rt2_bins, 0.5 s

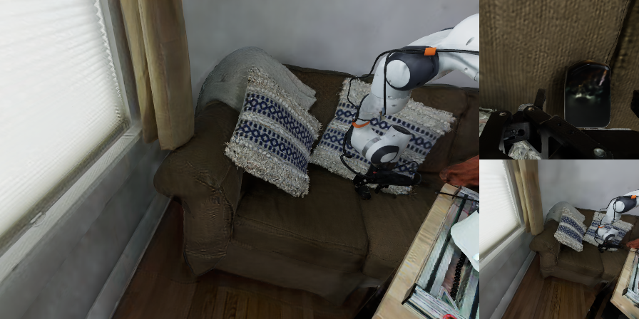R 339 -337 161, 4 -3 -100, 72 70 1, 84. Camera 166 685 932, 56 -57 -60, -68 -73 6

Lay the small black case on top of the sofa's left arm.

0 128 128 128 128 128 128 1
